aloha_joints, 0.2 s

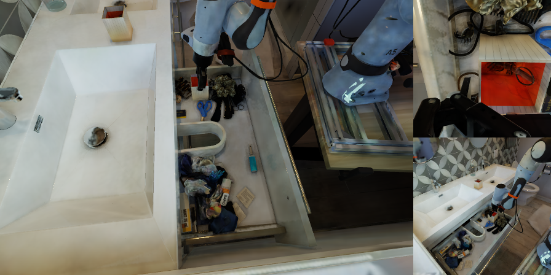R joints -31 39 16 -128 -50 171 23, 530 -62 -182, 14 1 -99, -14 99 -1, 85. Camera 473 512 435, 2 -45 -89, -100 -5 0
[-0.535, 0.683, 0.280, -2.235, -0.872, 2.991, 0.409, 1.00]

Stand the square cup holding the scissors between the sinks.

[-0.533, 0.706, 0.276, -2.227, -0.871, 2.998, 0.413, 1.00]
